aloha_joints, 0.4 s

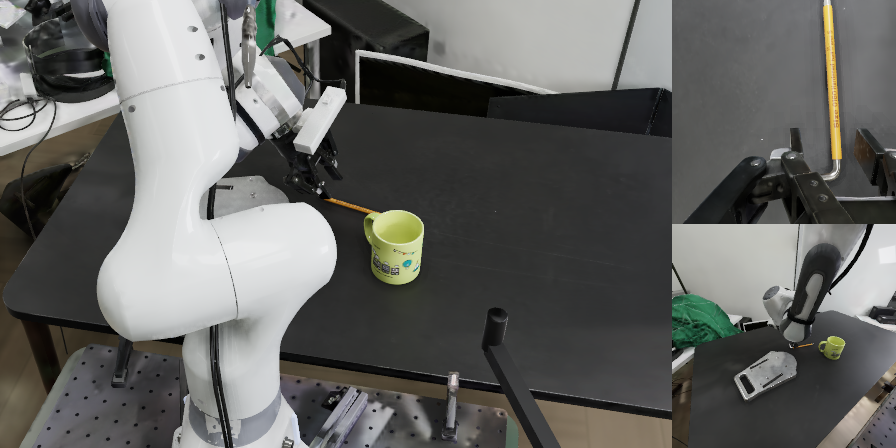R joints 34 40 -27 -118 -28 153 -32, 585 -5 38, 11 -48 -87, -93 27 -27, 42. Camera -598 -236 1045, 72 13 -68, 18 -98 0
[0.594, 0.699, -0.478, -2.067, -0.493, 2.676, -0.561, 0.48]

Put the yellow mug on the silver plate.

[0.485, 0.350, -0.448, -2.200, -0.263, 2.459, -0.647, 0.48]
